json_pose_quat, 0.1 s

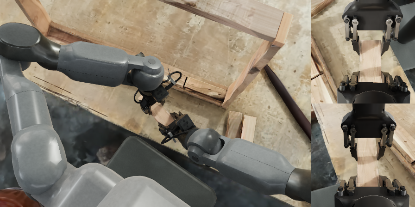R 335 110 85, 14 53 -84, 97 -26 0, 52. L 348 157 88, -5 -19 -98, -97 26 0, 51. Camera 108 -7 1310, 20 14 -97, 57 -82 0
{"right": {"position": [0.335, 0.110, 0.085], "rotation": [0.173, -0.761, -0.583, -0.226], "gripper": 0.052}, "left": {"position": [0.348, 0.157, 0.088], "rotation": [0.078, 0.607, -0.789, 0.060], "gripper": 0.051}}

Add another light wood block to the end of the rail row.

{"right": {"position": [0.335, 0.111, 0.085], "rotation": [0.174, -0.761, -0.583, -0.226], "gripper": 0.076}, "left": {"position": [0.349, 0.157, 0.087], "rotation": [0.078, 0.607, -0.789, 0.061], "gripper": 0.009}}
